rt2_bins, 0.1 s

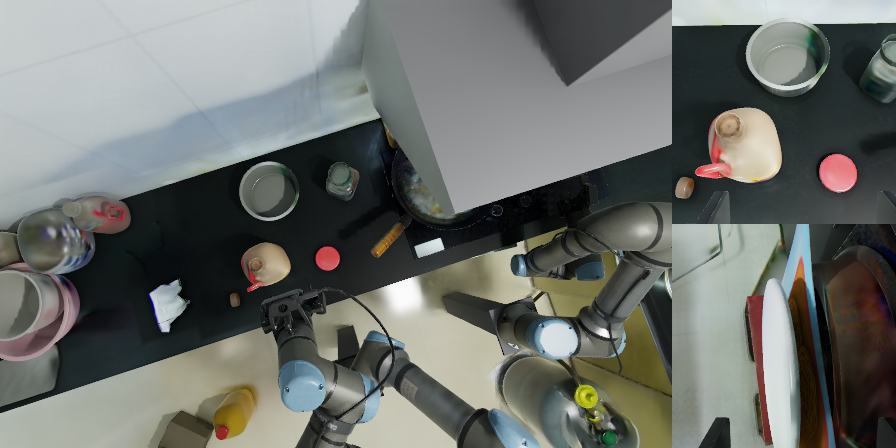R 419 -584 122, 92 -32 -21, -17 14 -98, 88. L 369 362 425, 48 2 -88, 2 -100 -2, 87. Camera 415 233 1330, 9 -3 -100, -30 -95 0

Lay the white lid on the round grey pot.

0 130 127 132 128 128 128 0 128 128 128 128 128 128 1
